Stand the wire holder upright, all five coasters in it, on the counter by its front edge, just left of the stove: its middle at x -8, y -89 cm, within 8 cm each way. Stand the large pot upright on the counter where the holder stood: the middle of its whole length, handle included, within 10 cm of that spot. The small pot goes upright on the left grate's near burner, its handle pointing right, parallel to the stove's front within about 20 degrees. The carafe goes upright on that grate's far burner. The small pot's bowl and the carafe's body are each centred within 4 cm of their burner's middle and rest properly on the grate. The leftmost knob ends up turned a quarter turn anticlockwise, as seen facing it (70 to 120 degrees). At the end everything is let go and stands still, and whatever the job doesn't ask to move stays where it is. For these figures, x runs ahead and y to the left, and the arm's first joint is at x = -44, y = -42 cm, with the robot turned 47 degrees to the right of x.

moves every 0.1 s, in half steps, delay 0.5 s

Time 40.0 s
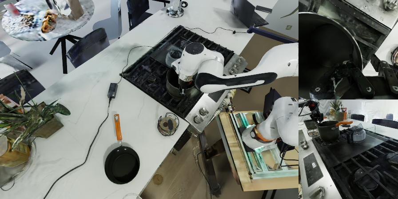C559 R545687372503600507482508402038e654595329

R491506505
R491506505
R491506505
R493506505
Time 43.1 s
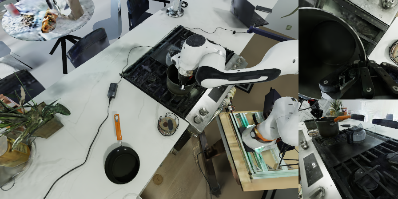C559 R543679373502600508482508402004e654595329

hold
R496502502
R474502484502492501496
R453502465500484500496
R433502449500474500496
R416502441501470498496
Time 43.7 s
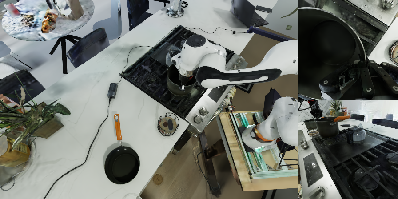C559 R543679373502600508482508402004e654595329

R406504441501466498496
R400504443501466498496
R400506446500466497496
R400506446500466497496
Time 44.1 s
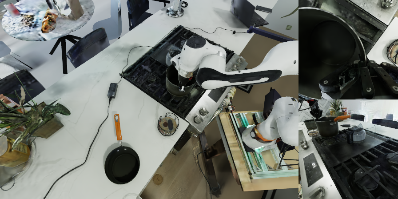C559 R542679370501600508486508401004e654595329

R401506447501466496496
R403506446501466496496
R404506444501466496496
R407506444501466493496
